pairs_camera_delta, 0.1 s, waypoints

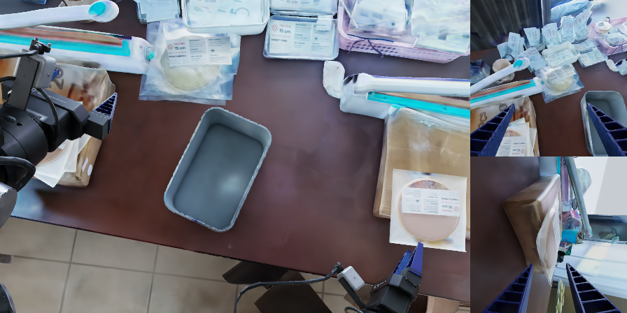R 347 184 981, 45 -76 47, 14 -46 -88, 49. L -241 -115 801, 33 -58 75, 92 38 -10, 103. Camera 1095, 0 -25 -97

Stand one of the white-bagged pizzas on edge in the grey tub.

R: position x=+2 y=+3 z=+18 rotation rx=+1.2 ry=+1.8 rz=-0.5 grip=+1
